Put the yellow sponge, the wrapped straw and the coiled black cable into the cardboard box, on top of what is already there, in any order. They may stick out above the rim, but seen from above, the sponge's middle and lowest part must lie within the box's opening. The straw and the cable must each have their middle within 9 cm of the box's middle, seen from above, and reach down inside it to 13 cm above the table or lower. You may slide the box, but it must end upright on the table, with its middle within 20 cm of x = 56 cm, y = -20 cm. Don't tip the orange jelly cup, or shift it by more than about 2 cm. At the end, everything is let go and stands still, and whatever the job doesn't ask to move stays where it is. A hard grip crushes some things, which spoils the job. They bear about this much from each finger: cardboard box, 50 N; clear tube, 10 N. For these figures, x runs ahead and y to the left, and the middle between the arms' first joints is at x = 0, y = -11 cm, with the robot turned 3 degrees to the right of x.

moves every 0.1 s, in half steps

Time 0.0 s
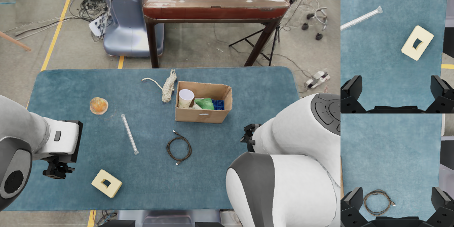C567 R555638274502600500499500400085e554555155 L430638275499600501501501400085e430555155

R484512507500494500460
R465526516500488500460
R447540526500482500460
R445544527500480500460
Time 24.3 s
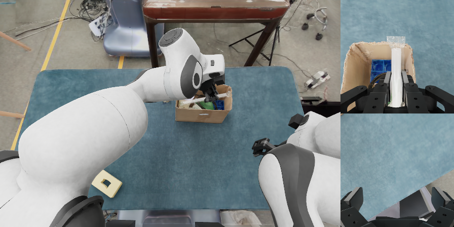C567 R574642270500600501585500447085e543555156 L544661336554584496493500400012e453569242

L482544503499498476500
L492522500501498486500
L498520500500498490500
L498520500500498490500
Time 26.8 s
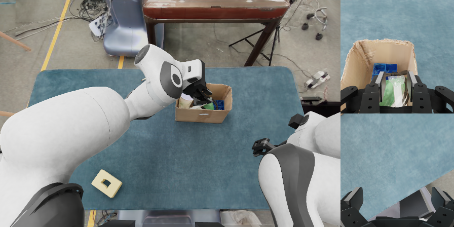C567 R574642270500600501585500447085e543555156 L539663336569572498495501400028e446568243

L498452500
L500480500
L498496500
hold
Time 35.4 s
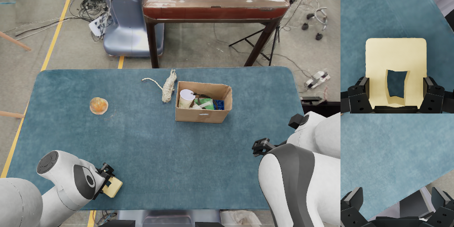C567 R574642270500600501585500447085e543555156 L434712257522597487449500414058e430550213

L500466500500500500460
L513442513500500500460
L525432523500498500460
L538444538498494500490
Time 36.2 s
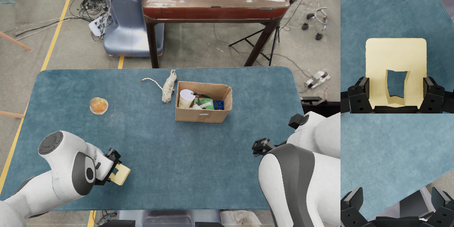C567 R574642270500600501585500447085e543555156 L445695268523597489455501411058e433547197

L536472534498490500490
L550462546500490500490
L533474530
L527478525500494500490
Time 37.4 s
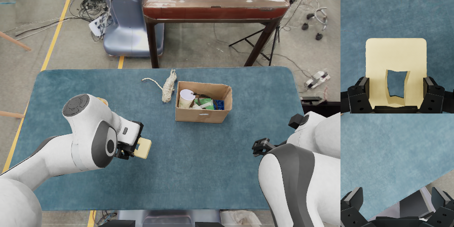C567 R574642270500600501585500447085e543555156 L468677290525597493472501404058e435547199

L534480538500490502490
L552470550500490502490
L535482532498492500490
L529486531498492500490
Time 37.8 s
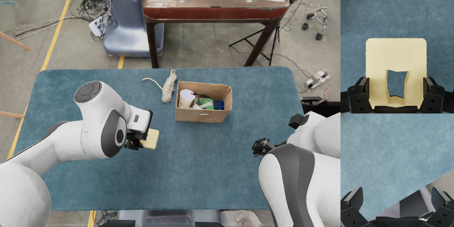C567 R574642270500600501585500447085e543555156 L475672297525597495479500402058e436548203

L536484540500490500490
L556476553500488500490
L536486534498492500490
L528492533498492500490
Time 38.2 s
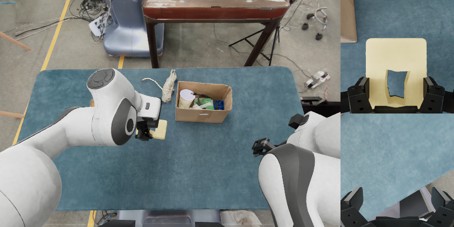C567 R574642270500600501585500447085e543555156 L484669305525597497486500401058e436549209

L538488542500490500490
L556484553500490500490
L538492534500492502490
L530496533500492502490
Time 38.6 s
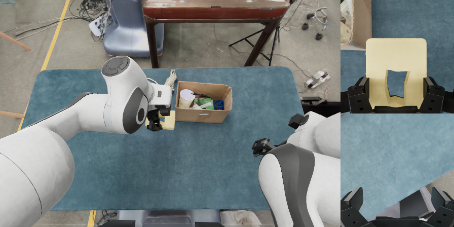C567 R574642270500600501585500447085e543555156 L492666314525597499494500400058e438551217

L538492542500490500490
L558490555500490500490
L538498538498492500490
L532498536500492500490
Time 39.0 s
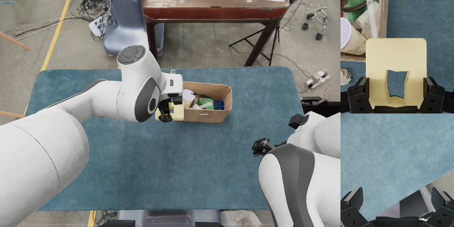C567 R574642270500600501585500447085e543555156 L501665322526597500501500400058e439555224

L538496542500490500490
L556498555500490500490
L538504538500494502490
L530502537500494502490
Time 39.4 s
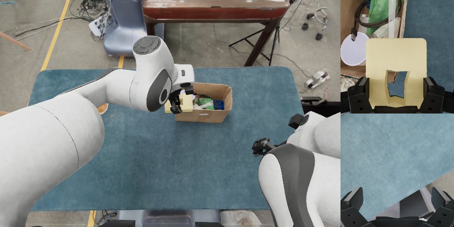C567 R574642270500600501585500447085e543555156 L509665331525597502507500400058e442559232

L538498542500490500490
L554500551500490500490
L536506538
L525500529500496502490
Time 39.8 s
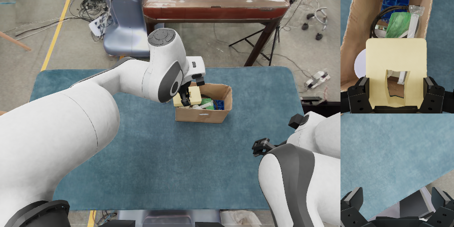C567 R574642270500600501585500447085e543555156 L517665339525597504513500401058e445564239

L523496527498494500490
L527500527
L523504523500498500490
L513502519
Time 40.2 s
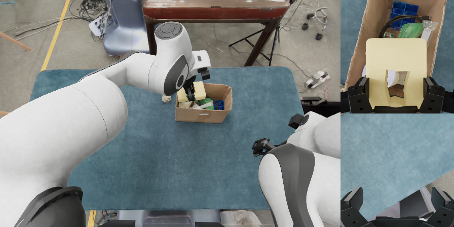C567 R574642270500600501585500447085e543555156 L522664343526597504515500401058e447568243

L511500513500498502490
L511502513
L511502515500498500490
L511500513
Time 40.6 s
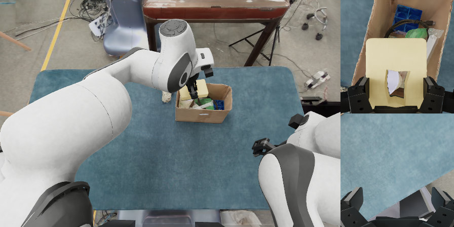C567 R574642270500600501585500447085e543555156 L524664346525597504517500401058e449570244

L509500512500498500490
L508502508
L504502504
hold
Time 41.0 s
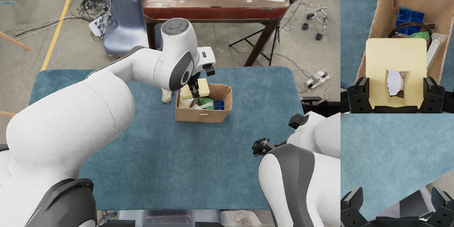C567 R574642270500600501585500447085e543555156 L525665347525597504517500402058e450571246

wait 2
L500524504
L500544506
L502542506
L502530502
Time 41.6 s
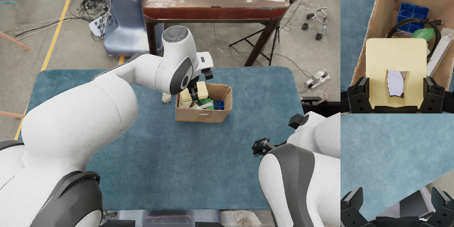C567 R574642270500600501585500447085e543555156 L525672347525597504518500402058e450574248

L500518498500502500490
L500524498
L502526502
L502518502
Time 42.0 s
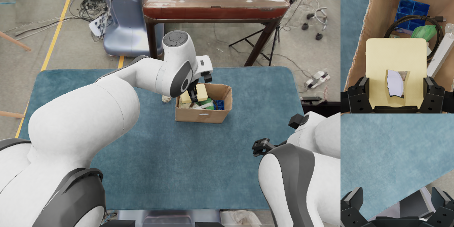C567 R574642270500600501585500447085e543555156 L525676347525597503517499401058e451575249

L500514500
L500514500500502500490
L502516500
L502516502
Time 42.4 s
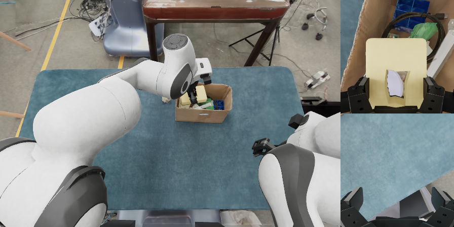C567 R574642270500600501585500447085e543555156 L525679347525597503516499401058e451576250

L502508502
hold
hold
hold
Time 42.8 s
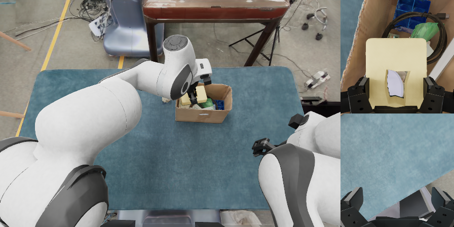C567 R574642270500600501585500447085e543555156 L526679347525597503516499401058e451576250

hold
hold
L500500500500500500523
L500500500500500500523
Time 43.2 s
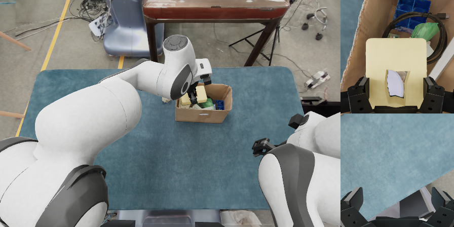C567 R574642270500600501585500447085e543555156 L526679347525597503516499401061e451576250

L500500500500500500523
L500498500500500500517
L500484500500500500508
L500470500
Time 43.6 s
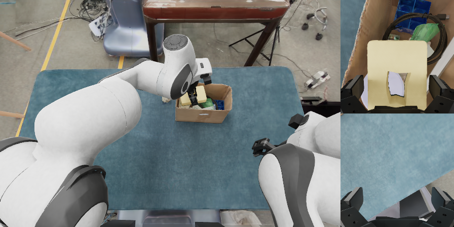C567 R574642270500600501585500447085e543555156 L526678347525597504516500401081e451575249

L498446498
L498432498
L492420494
L486416491
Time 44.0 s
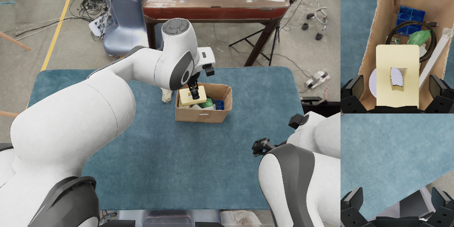C567 R574642270500600501585500447085e543555156 L525666347525597504516500401081e450572246

L471422483
L461426476
L463446478
L473460483
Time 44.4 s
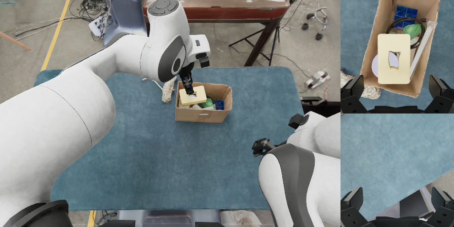C567 R574642270500600501585500447085e543555156 L517649344525597504516500401081e446564238

L492486490
L498498494
hold
hold
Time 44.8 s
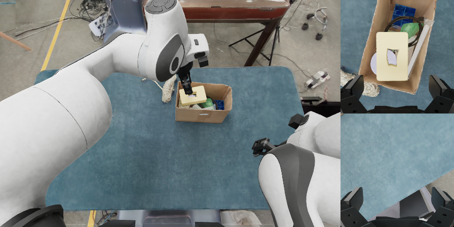C567 R574642270500600501585500447085e543555156 L517648343525597503516499401081e445563237

hold
hold
hold
hold
hold
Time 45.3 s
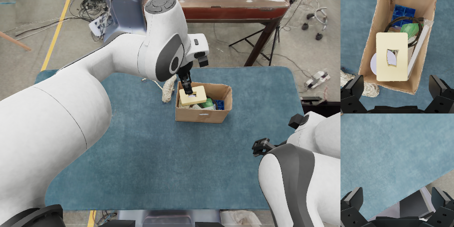C567 R574642270500600501585500447085e543555156 L517648343525597503516499401081e445563237

hold
hold
hold
hold
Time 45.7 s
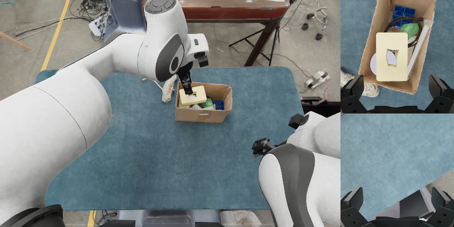C567 R574642270500600501585500447085e543555156 L517648343525597503516499401081e445563237

hold
hold
hold
hold
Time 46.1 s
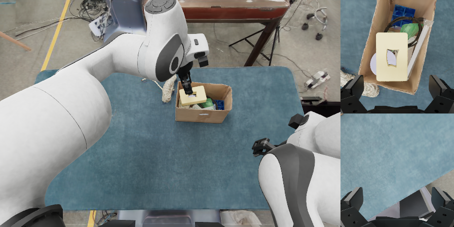C567 R574642270500600501585500447085e543555156 L517648343525597503516499401081e445563237

done
